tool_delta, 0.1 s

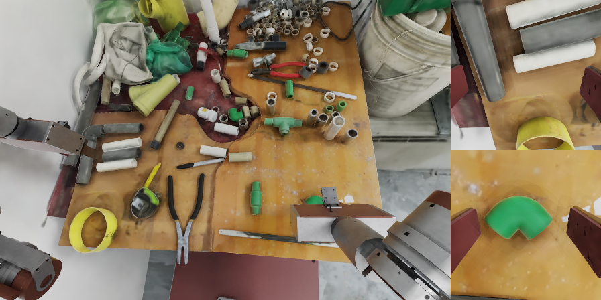R 136 556 59, 0 94 35, 100 0 -1, 67. L -451 483 193, 2 100 3, 99 -1 -16, 84. Camera 589, -14 93 35, 99 15 0

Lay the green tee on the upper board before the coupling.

R502500486501500500501 L500500500
